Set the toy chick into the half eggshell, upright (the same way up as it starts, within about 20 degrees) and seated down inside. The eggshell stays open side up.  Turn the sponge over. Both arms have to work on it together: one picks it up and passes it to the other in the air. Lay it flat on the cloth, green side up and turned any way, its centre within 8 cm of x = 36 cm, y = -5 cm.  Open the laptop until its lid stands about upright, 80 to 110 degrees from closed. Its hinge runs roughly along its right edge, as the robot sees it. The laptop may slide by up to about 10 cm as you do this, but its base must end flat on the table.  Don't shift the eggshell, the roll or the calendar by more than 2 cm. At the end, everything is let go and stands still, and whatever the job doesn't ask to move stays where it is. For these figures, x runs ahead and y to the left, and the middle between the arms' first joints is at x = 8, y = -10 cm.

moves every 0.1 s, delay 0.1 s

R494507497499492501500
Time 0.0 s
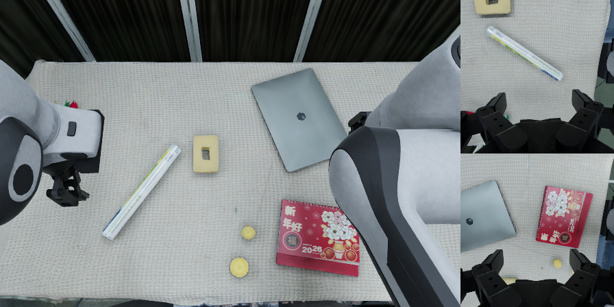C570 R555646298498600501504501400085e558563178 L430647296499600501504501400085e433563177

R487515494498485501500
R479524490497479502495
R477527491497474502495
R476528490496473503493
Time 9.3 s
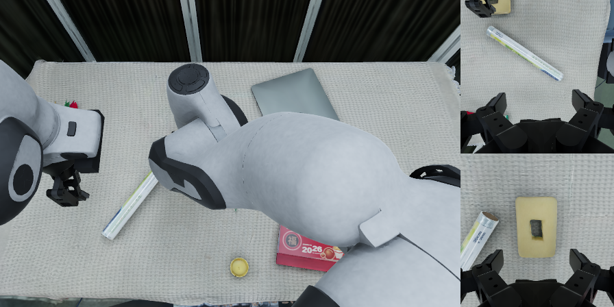C570 R480698326500600499600500503085e533565248 L430647296499600501504501400085e433563177

hold
hold
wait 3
R500516500
R500532500
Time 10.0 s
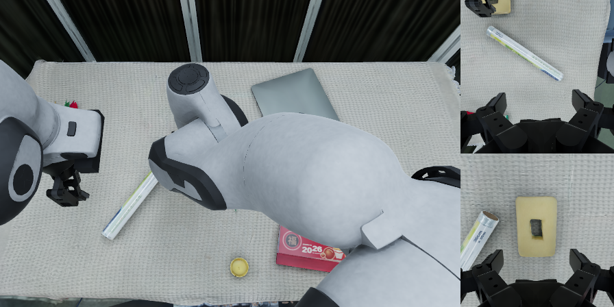C570 R480698326500600499600500503085e533566249 L430647296499600501504501400085e433563177

R499544501
R499542502
R498526503
R498516503
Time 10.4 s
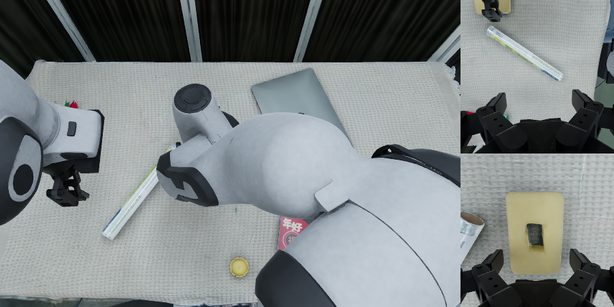C570 R481714325501600499600499504085e528571255 L430647296499600501504501400085e433563177

R499508502
R499505501
R499503501500499500460
R499502501500499500460
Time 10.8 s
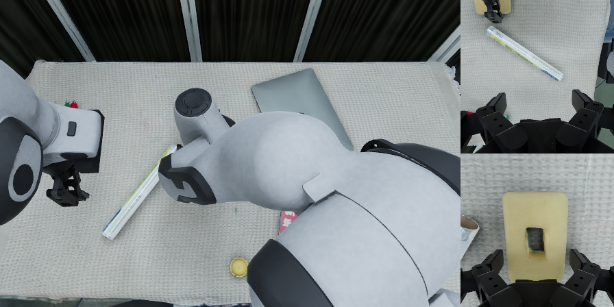C570 R480717326501600499600499504083e527573257 L430647296499600501504501400085e433563177

R500502502500500500460
R500502502500500500460
R500502502500500500460
R500501501500500500460
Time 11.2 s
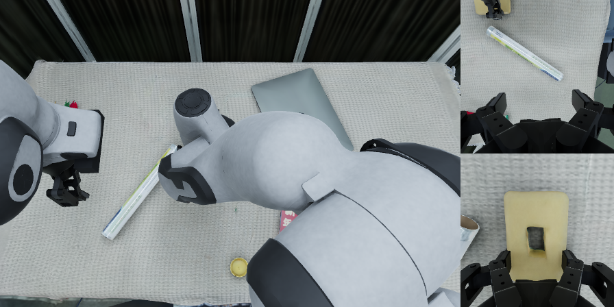C570 R480717326501600499600499504059e527573257 L430647296499600501504501400085e433563177

R500500501500500500460
R500500500500500500460
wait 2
R500485500 L506504502496496495500
R500469500 L512507503491491491500
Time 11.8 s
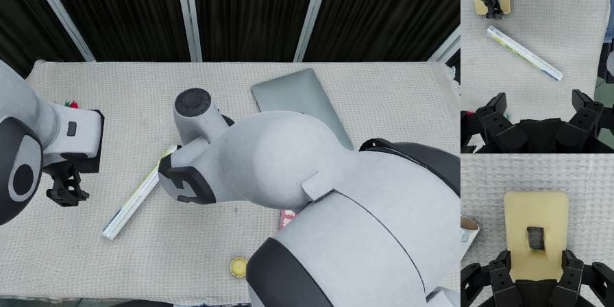C570 R480717326501600499600499504059e527572256 L430647296500600500505500400085e433562179

R503452495500500502490 L518511507486487486500
R506448489500500504490 L521511510485485484500
R507465485499500515490 L523512509484485482500
R505479486499500525490 L522512508484485483500
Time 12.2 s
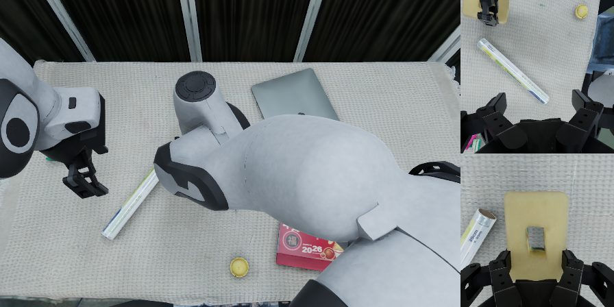C570 R481699324495600500600505504059e534565248 L437652298521596484523479405085e431557193

R507487488499500530490 L522511509484485483500
R505487487499500526490 L523511509484484483500
R498486489500500519490 L513506505491491490500
R501486488500500520490 L513507506491491490500
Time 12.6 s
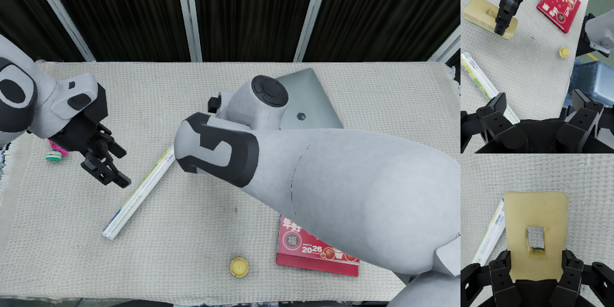C570 R483694320461592498592539503059e543560242 L445658301547583471534452419085e429555211

R505486485500500524490 L519506506488487487500
R507481483500500530490 L522513509484484482500
R509481484500501529490 L521516511484484483500
R506483483500500529490 L522510510485484483500
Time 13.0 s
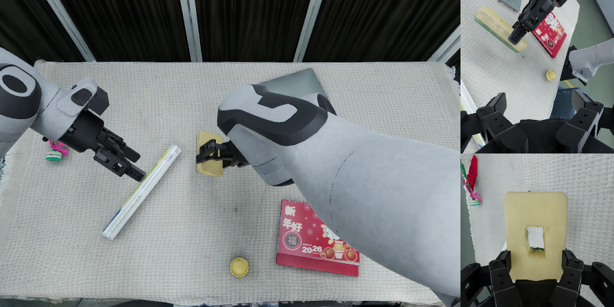C570 R485687315431573498573569502059e548558238 L452662303568566469537432437085e428555223

R506483484500500528490 L521509509485485483500
R508482484500501528490 L521511509484484482500
R508483484500501528490 L521513510484484482500
R507483483500500529490 L521512510485484483500
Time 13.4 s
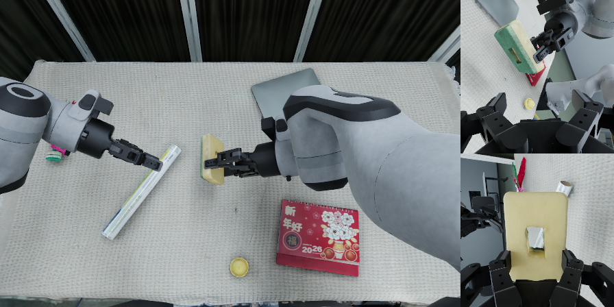C570 R487680308408540498540592501059e553559240 L461666307588539475529412463085e426559238

R508483484499500529490 L521512510485484484500
R507487489499500522490 L521512510485484483500
R505490491500500516490 L521512510485484483500
R500494495501499507490 L517510508488487486500
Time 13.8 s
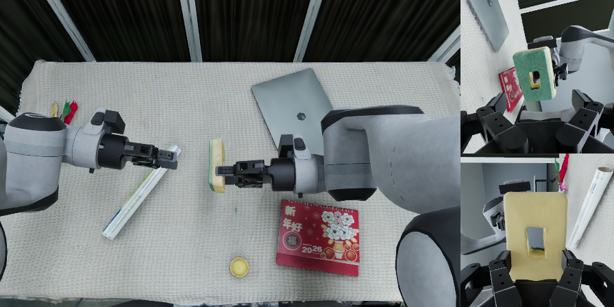C570 R491674303400504498504600500059e557563251 L470671310599512491511401489085e425564250

R500496498 L513507506491491490500
L506502504496496495500
L501501502
hold
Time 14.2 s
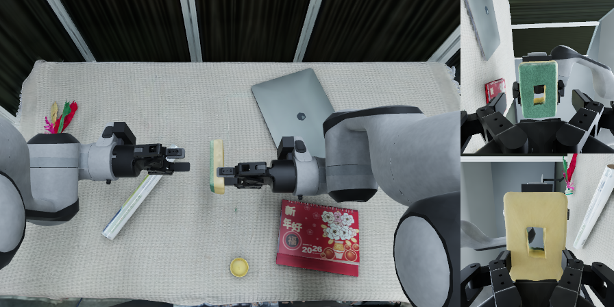C570 R491674302400500498500600501059e557564254 L474674312600500501500400500085e425568257

hold
hold
hold
hold
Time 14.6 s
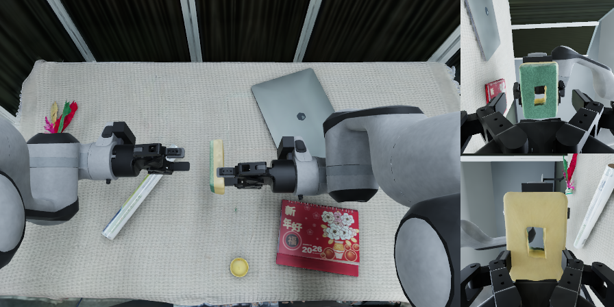C570 R491673302400500498500600500059e557564253 L474674312600500501500400500085e425568257

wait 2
L515500500
L529500500
L539501501
L537501502
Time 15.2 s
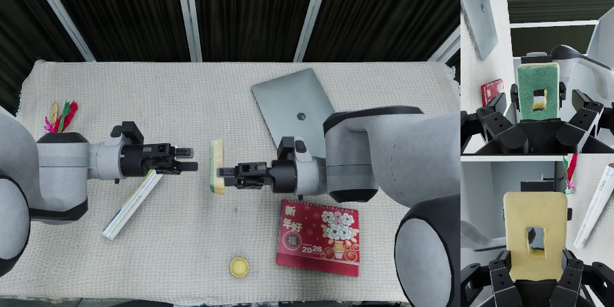C570 R491673302400500498500600500059e557564253 L481673312600499500499400500085e426568257

L524500502
L516501501
L508501501
L505501501
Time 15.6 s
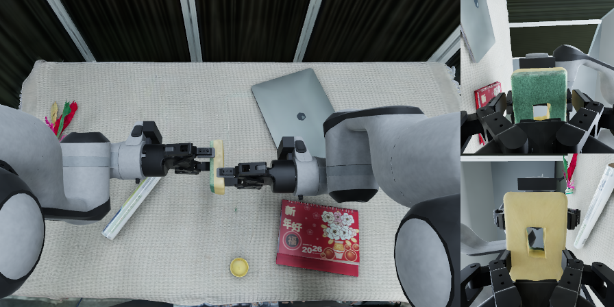C570 R491673302400500498500600500059e557564253 L491673312600500501500400500085e430567257

L503501501500499501460
L502501501500499501460
L501500501500499500460
L501500501500500500460
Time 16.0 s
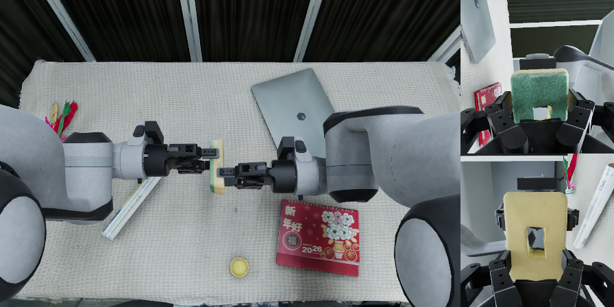C570 R491673302400500498500600500059e557564253 L492673312600500501500400500067e430567256

L501501500500500500460
L501501500500500500460
L501501500500500500460
L501501500500500500460
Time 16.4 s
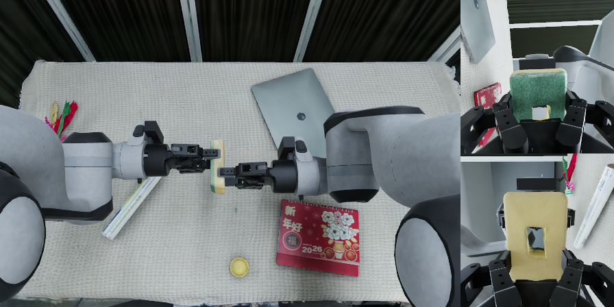C570 R491673302400501498500600500059e557564253 L491673312600500501500400500059e430567256

hold
hold
R499500500500500500526
R499500500500500500526
R511500500500500500526 L495501500
